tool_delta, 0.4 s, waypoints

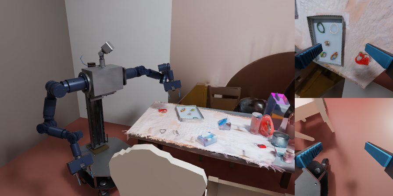R -424 989 1058, 32 89 -33, -70 -1 -72, 92. L 265 635 1770, 22 97 -8, -97 22 -5, 92. Base. Head 46 52. Camera 847, 0 34 94, 100 0 0

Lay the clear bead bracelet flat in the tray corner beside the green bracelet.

R500500500501502500500 L498503499500500500501 B500500501 E499500
